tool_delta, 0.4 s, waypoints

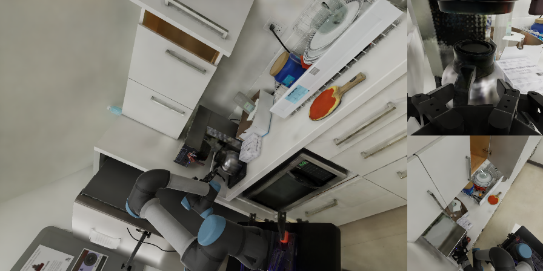R -568 375 1187, 71 34 62, 66 0 -76, 66. Camera 539, -30 15 94, 46 89 0

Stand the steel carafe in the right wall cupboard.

R500500526499500500460
